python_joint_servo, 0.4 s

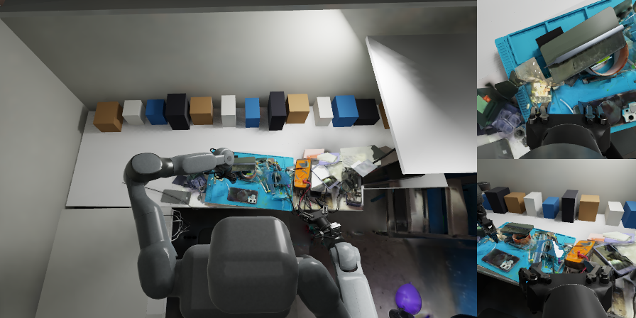R joints 42 -61 -106 139 42 -19 -18, 295 -324 206, 79 24 -57, 28 -96 -2, 89. L joints -31 -71 95 -85 -150 41 -44, 450 49 71, 1 -1 -100, -42 -91 1, 60. Camera 26 -20 1382, 39 0 -92, -2 -100 -1
right.servo_j([0.741, -1.072, -1.849, 2.422, 0.732, -0.328, -0.310])
right.gripper.move(0.089)
left.servo_j([-0.545, -1.238, 1.659, -1.489, -2.619, 0.721, -0.773])
left.gripper.move(0.060)

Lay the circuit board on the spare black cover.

left.servo_j([-0.699, -1.335, 1.944, -1.432, -2.550, 0.720, -0.468])
left.gripper.move(0.061)
